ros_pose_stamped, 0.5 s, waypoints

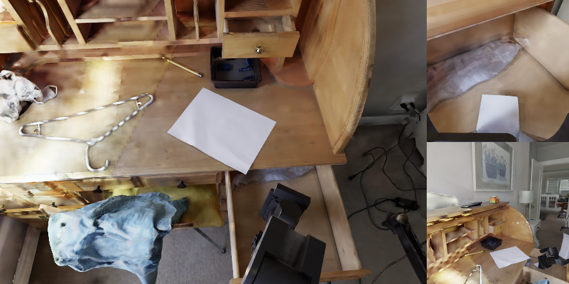R 377 -233 56, 71 -40 -58, -50 -86 -1, 55. Camera 156 -11 912, 48 -3 -87, -6 -100 0
pose: {position: {x: 0.3766, y: -0.2331, z: 0.0561}, orientation: {x: 0.857, y: -0.234, z: 0.444, w: 0.114}}
gripper: {position: 0.0548}

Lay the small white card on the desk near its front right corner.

pose: {position: {x: 0.3770, y: -0.2388, z: 0.2050}, orientation: {x: 0.863, y: -0.092, z: 0.494, w: 0.054}}
gripper: {position: 0.0506}
